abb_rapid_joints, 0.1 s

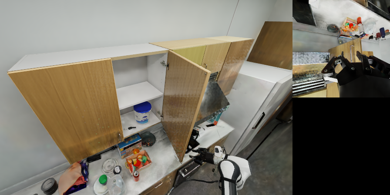R joints 65 -49 -91 -77 11 96 -79, 483 -412 581, 63 60 -50, -70 72 -1, 56. Camera 19 14 1455, 82 -12 -56, -14 -99 0
MoveAbsJ [65.2,-48.6,-91.3,-77.3,10.7,95.9,-78.7], vmax, fine, tool0;
g_MoveTo 55.6;

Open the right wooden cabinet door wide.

MoveAbsJ [65.0,-48.9,-91.8,-75.6,10.3,93.6,-78.4], vmax, fine, tool0;
g_MoveTo 88.0;
